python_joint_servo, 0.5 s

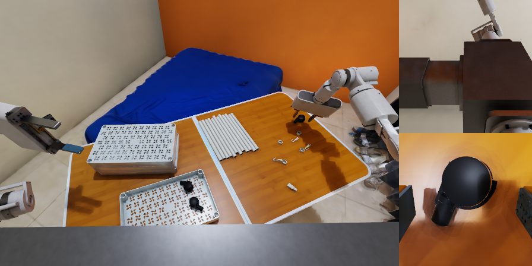R joints -30 65 63 -40 27 75 24, 670 -525 44, 34 -17 -92, -46 -89 0, 64. L joints -118 -66 75 -86 -122 118 -34, 334 337 320, -24 -97 0, 0 0 100, 94. Torso joints 97. Base. Camera 61 0 668, 64 -1 -77, -1 -100 0
right.servo_j([-0.516, 1.131, 1.107, -0.696, 0.464, 1.307, 0.419])
right.gripper.move(0.064)
left.servo_j([-2.064, -1.153, 1.304, -1.498, -2.124, 2.052, -0.587])
left.gripper.move(0.094)
torso.move(0.097)
base.move(0.000, 0.000, 0.000)

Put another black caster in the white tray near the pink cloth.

right.servo_j([-0.499, 1.168, 1.132, -0.561, 0.436, 1.212, 0.375])
right.gripper.move(0.023)
